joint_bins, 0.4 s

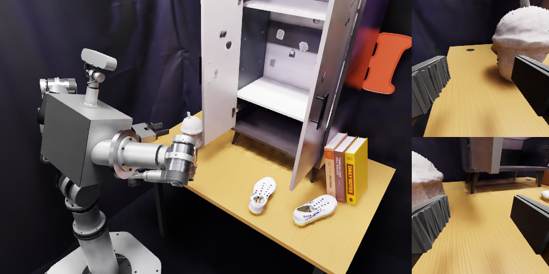R joints -26 106 -2 -66 146 -123 -68, 551 -85 108, 96 -26 -12, -26 -97 0, 72. L joints 72 108 -73 -92 98 25 -87, 620 173 104, 96 -26 -11, -26 -97 0, 72. Base. Camera -303 -959 1033, 62 55 -56, 66 -75 0

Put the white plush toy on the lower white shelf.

128 128 128 128 128 128 128 254 128 128 128 128 128 128 128 255 141 139 128
